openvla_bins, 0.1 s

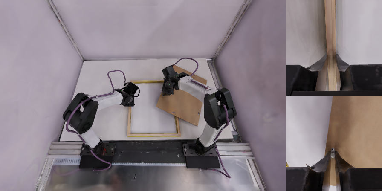R 141 -16 899, -11 11 99, 96 28 8, 7. L -95 60 931, 2 5 100, 100 -1 -2, 14. Camera 856, -3 -51 -86

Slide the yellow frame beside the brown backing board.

127 128 129 127 128 128 0 128 128 128 128 128 128 0
